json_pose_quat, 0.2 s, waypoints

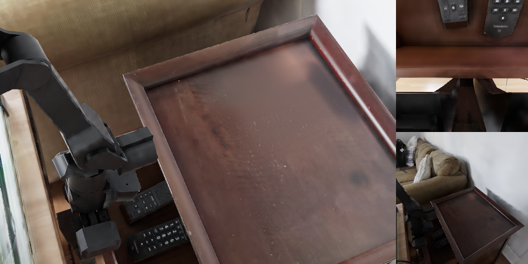R 162 34 205, -21 0 -98, 4 -100 0, 22. Camera 236 -339 1013, 18 50 -85, 94 -34 0
{"arm": {"position": [0.162, 0.034, 0.205], "rotation": [0.000, 0.994, 0.018, -0.106], "gripper": 0.022}}

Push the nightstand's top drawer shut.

{"arm": {"position": [0.169, 0.033, 0.205], "rotation": [0.000, 0.996, 0.019, -0.087], "gripper": 0.021}}
